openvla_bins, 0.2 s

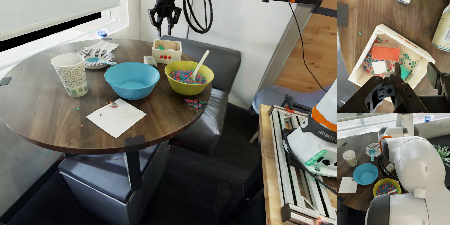R -18 -332 733, -3 74 67, -88 30 -37, 43. Camera 359, 9 -75 -65

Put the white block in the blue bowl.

136 120 145 130 123 121 124
